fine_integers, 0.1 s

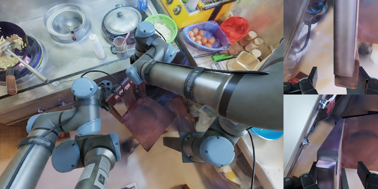R 448 8 79, -10 9 -99, -66 -75 0, 65. L 248 220 78, 7 7 -99, -66 -75 -10, 65. Camera 68 12 765, 32 -2 -95, -3 -100 2
44815,760,7926,-28877,10841,1932,6464,24782,22042,7804,-28531,10731,-603,6490

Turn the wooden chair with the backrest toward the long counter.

45105,-341,7928,-28744,11520,1684,6427,26186,21998,7951,-28396,11398,-536,6421
